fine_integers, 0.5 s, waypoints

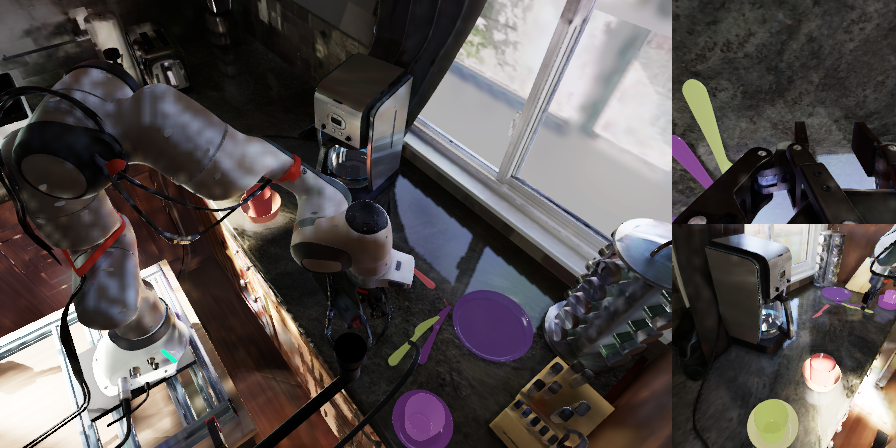R 440 -266 75, 11 2 -99, 5 100 2, 38. Camera 107 -614 915, 37 54 -76, 82 -57 0
44024,-26625,7508,711,30286,329,3838

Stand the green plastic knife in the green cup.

45502,-37549,7078,-2336,28597,357,3807
